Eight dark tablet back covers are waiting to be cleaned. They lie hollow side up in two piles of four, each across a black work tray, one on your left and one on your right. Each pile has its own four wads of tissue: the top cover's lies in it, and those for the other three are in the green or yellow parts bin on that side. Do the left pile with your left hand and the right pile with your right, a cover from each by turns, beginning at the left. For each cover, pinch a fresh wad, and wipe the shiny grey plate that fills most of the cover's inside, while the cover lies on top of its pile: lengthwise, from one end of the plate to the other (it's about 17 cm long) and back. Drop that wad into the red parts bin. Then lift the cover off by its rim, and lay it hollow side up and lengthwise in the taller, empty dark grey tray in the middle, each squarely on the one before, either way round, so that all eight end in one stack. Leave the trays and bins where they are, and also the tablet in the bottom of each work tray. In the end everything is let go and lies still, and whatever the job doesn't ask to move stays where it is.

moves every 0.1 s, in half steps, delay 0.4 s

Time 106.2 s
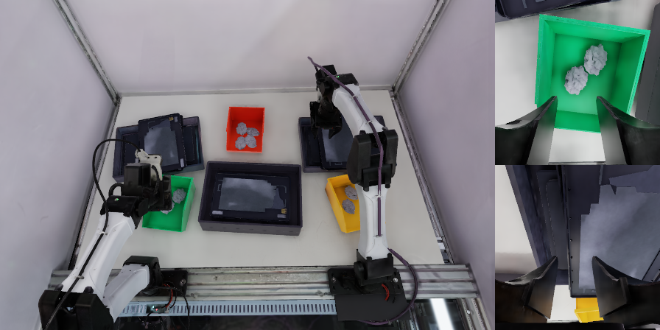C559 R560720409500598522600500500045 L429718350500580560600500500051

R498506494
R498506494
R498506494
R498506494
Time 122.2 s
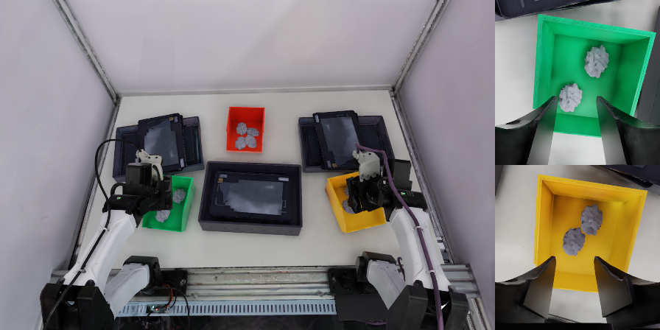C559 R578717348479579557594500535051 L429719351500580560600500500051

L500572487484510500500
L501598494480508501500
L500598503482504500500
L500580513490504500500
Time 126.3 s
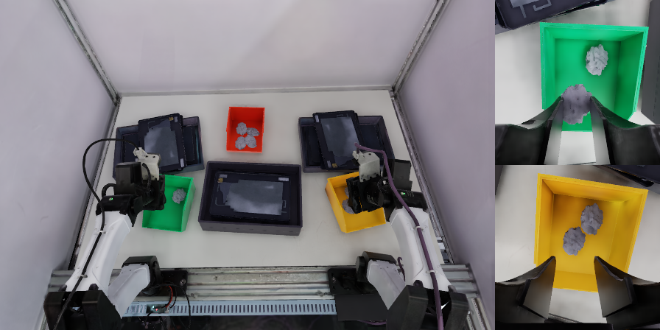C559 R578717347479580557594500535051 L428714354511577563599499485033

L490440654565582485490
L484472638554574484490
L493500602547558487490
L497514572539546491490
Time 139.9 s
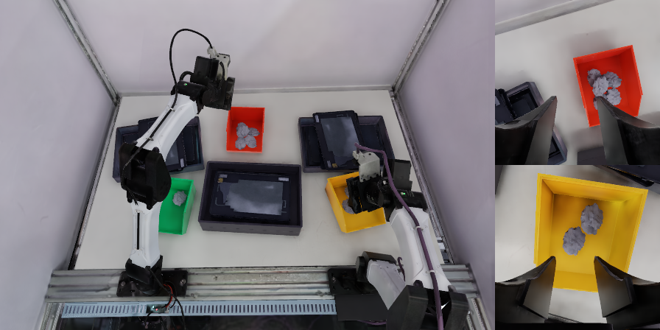C559 R578717347479580557594500535051 L470696427518572567597498477052

L369592439440450506500
L410614450447462505500
L443620459454474504500
L477604475468484503500
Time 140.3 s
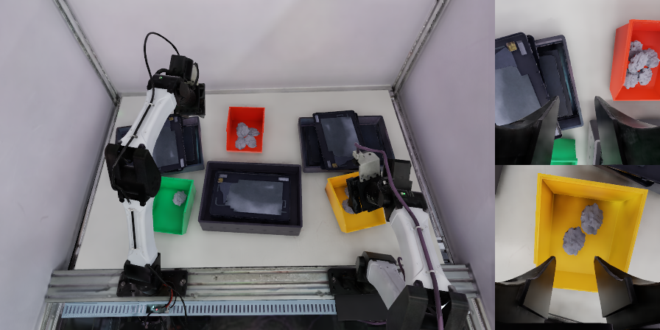C559 R578717347479580557594500535051 L447700418503587550600495503047

L496592483477490503500
L505580488484494503500
L509568495488494502500
L514558501493494504500
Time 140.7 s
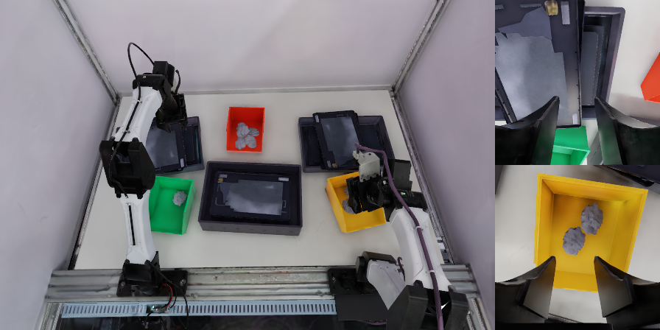C559 R578717347479580557594500535051 L435713413496595531598498519047

L518550506494496502500
L517546504495496504500
L508546501493496504500
L502544499493494504500
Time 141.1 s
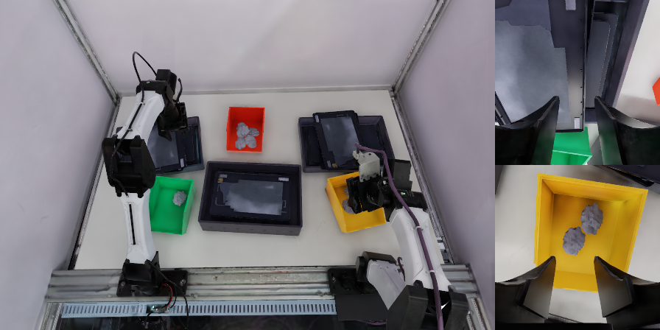C559 R578717347479580557594500535051 L435718411496596527598499520047

L498540501493494504500
L498538501493494504500
L497538500493496504500
L497534500493496504500
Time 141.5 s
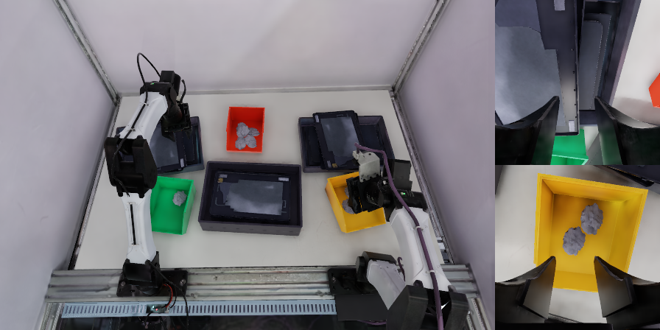C559 R578717347479580557594500535051 L437719411496596528598499519047

L500522500
L500508500
L501496502
hold
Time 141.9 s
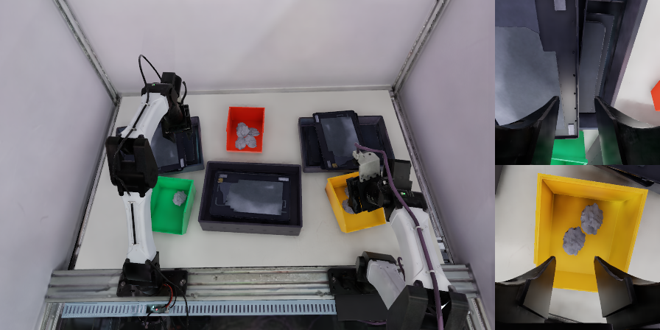C559 R578717347479580557594500535051 L437723411495597525598500521047

L501496502
hold
hold
hold
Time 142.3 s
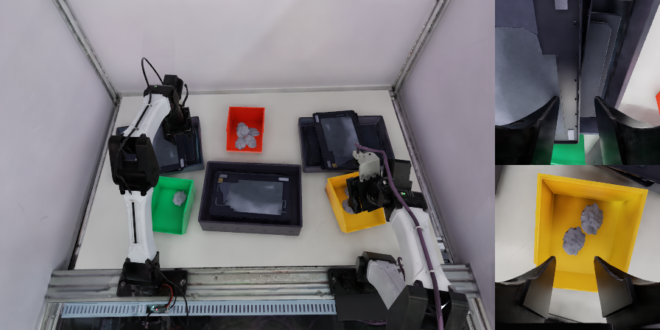C559 R578717347479580557594500535051 L437724411494597524598501522047

hold
hold
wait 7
R498512504 L500500497500500500460
R498526507497498500500 L500500497500500500460
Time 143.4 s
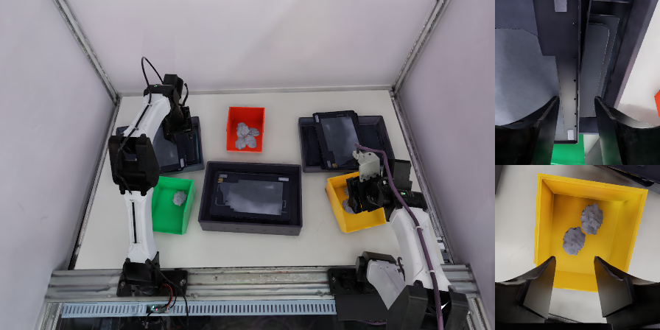C559 R578717347479580557594500535051 L437724412494597525598501522047

R495552512493498498500 L500500497500500500466
R494572518489498496500 L500502497500500500494
R494576521489498496500
R495566522493500495500
R496546524
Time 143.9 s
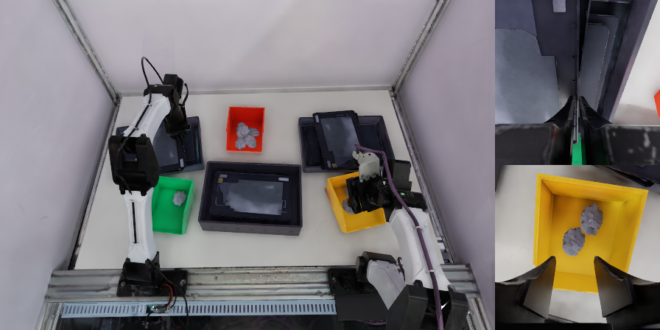C559 R578721348479580556594500535051 L437724412494597525598501521003

R498530525507502496500
R498526523507502499500 L497492497
R497526518 L497484497
R495520512 L497460497
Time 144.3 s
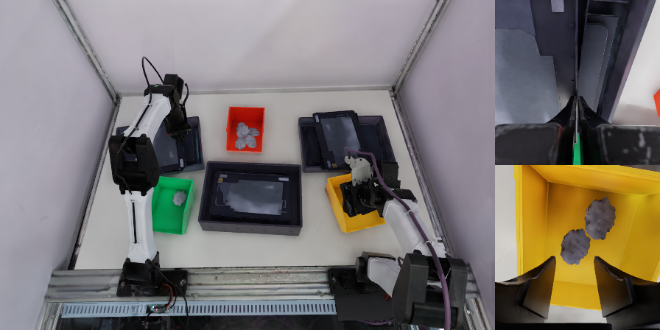C559 R577732349480585549593502536051 L438724412494597525598501521003

R495510509 L497436497
R495504507 L499426498
R495504504 L498430501
R496504501 L498462494
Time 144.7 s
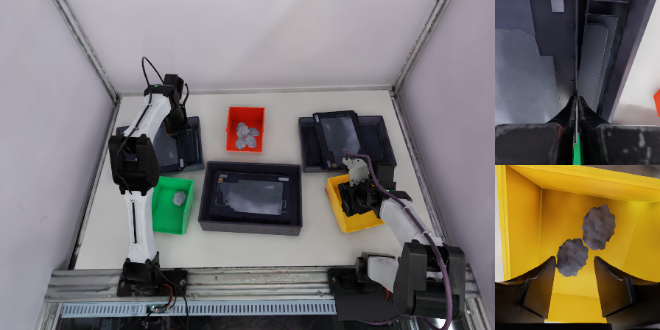C559 R578735350480584550594501535051 L437724411494597524598501521003

R496506501 L498488488493500501498
R497506500 L498500491493500501498
R499506498
L500494503
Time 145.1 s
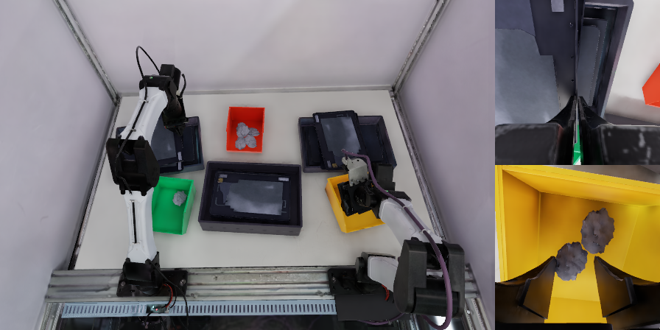C559 R577735351480584551594500535051 L437713413494596528598500521003

L499488506
L499490506
L500494503
hold
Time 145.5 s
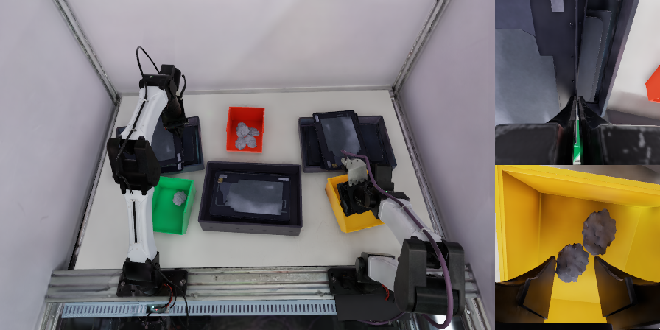C559 R577735351480584551594501535051 L437714411494597524598501521003

L499504498
hold
hold
hold
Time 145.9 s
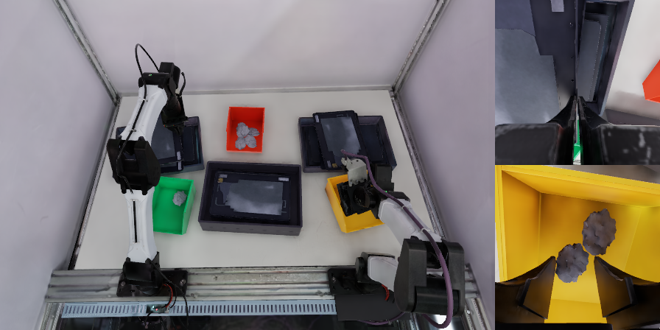C559 R577735351480584551594501535051 L437713411494597525598501521003

hold
R499500498500500500460 L506492492
R499500498500500500460 L513484484
R500500500500500500471 L536472455500510500498
R500500500500500500484 L557460427500520500498
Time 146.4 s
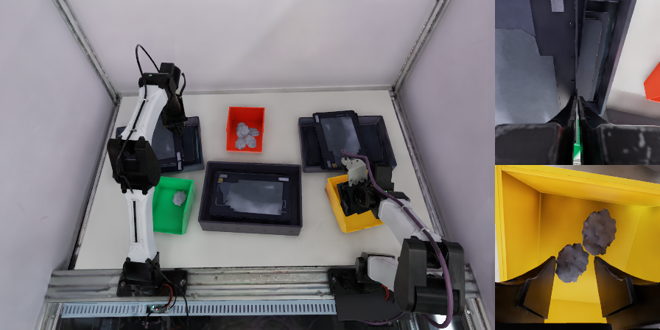C559 R577735351480584551594501535046 L437713411494597524598501521003

R500500500500500500484 L580456395503544500498
R500500500500500500484 L594444391510566497498
L595448395516582494498
L596460403515590493498
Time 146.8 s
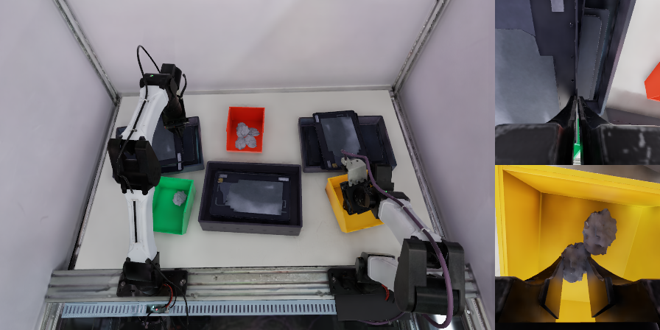C559 R577735351480584551594501535029 L440715407494598520598502519003

R500484500 L591478406512594493498
R502466499503500500490 L590488405509598492498
R499434493501500502490 L589492403506600492498
R498404488500498503490 L588488402508600491498
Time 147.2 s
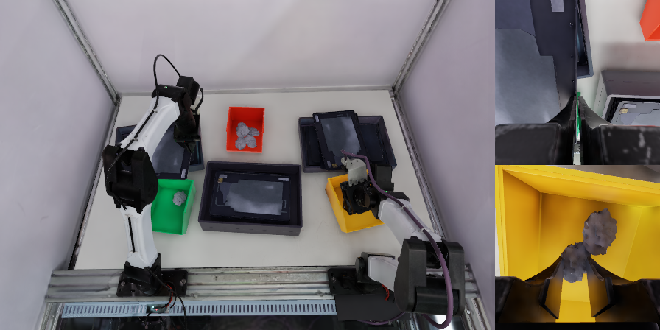C559 R577735351480584551594501535029 L453709388501598521599502486003

R502380499505502503490 L588486402508600491498
R501378502505506503490 L587486397507600489498
R519390529517528499490 L587488395505598491498
R540394561532550495490 L587490392504598492498
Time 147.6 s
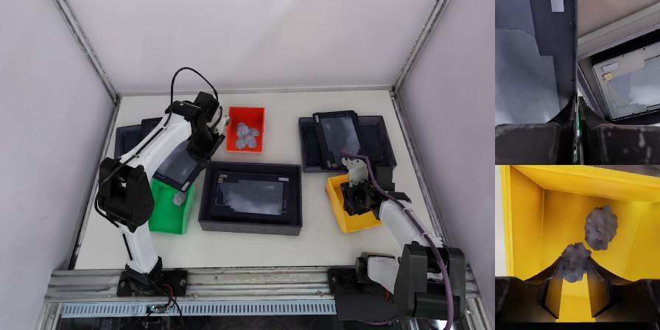C559 R577728351481583553594500535029 L468709371512598517579501439003

R555398592549576493490 L588494386502598490498
R561390618563592492490 L588494381501598492498
R547396630570602494490 L576506388499586493498
R536406631573608497490 L565514400499574493498
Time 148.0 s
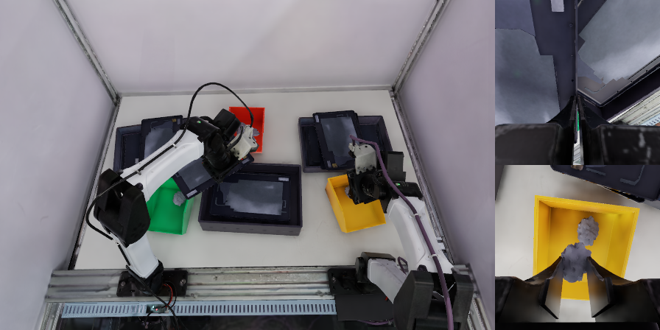C559 R579714355486579560596497527029 L479708357519598511547501412003

R528424625567610499490 L537536428498550494498
R528432619564614499490 L523552455498532494498
R529444611559612493490 L512550480498518491498
R526448603556610490490 L512542493501510489498
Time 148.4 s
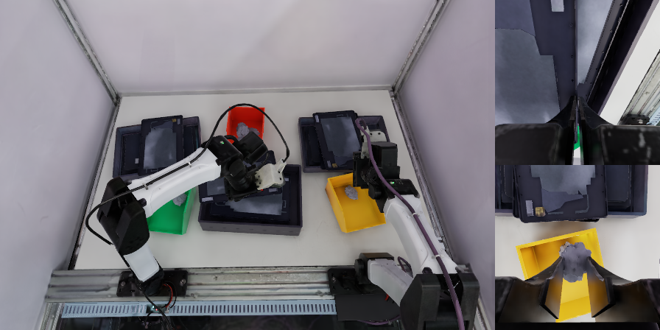C559 R582707368515564575599489489029 L493709341522597501505500400003

R518478597554594490490 L513530497501506489498
R511506589548580492490 L515526496501506489498
R513530554538558492490 L512516495500506490498
R514534530532542495490 L509512492498504491498
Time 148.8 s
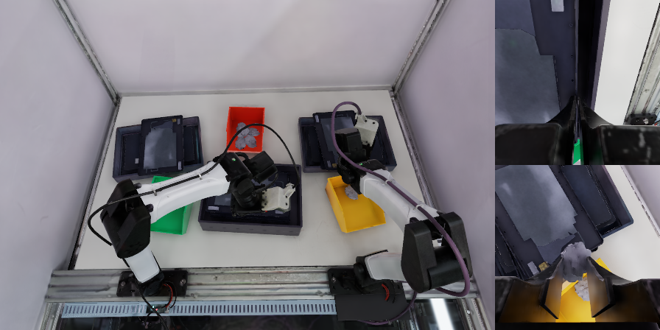C559 R581708384551551569583490446029 L494716336521598497493499400003

R515522503523526494490 L506508492496504493498
R515514490519518495490 L505508491496504493498
R515516480511512494490 L504508489495504494498
R515520477505510493490 L503508487496504495498
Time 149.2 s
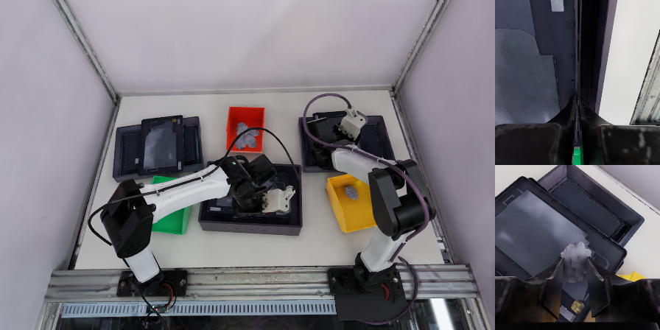C559 R581717395572540557563496423029 L495718337523597499492501400003

R512512483504508492490 L501504489496504495498
R510508484501506492490 L502502490496504495498
R510508484498506491490 L501498492
R511508485496504493490 L501498492
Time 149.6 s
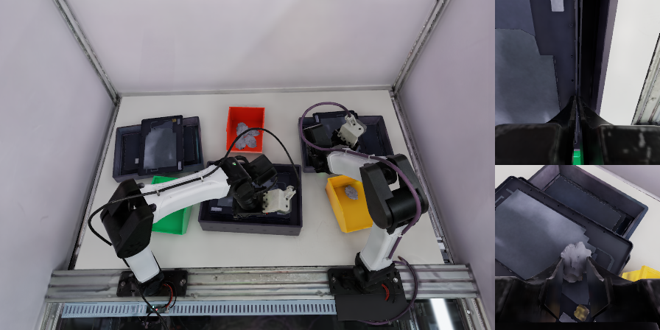C559 R581720393574538556560500420029 L495719336524597499492500400003

R511508485494504492490 L502498493
R511508485494504492490 L501498494
R511508485494504492490 L502498496
R510508487494504492490 L502498496
